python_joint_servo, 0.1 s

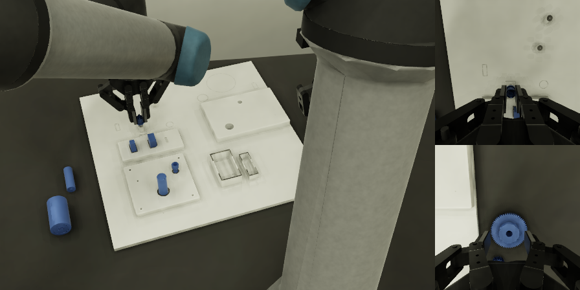R joints -202 -72 117 -135 -90 -31, 522 -318 50, 1 0 -100, 15 -99 0, 48. L joints -213 -61 99 -128 -90 -41, 591 29 54, 0 0 -100, 15 -99 0, 12. Camera -126 4 716, 67 -12 -73, -17 -98 0
right.servo_j([-3.525, -1.257, 2.045, -2.362, -1.567, -0.535])
right.gripper.move(0.048)
left.servo_j([-3.713, -1.063, 1.720, -2.227, -1.570, -0.724])
left.gripper.move(0.012)

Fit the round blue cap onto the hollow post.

left.servo_j([-3.712, -1.061, 1.723, -2.228, -1.571, -0.723])
left.gripper.move(0.000)
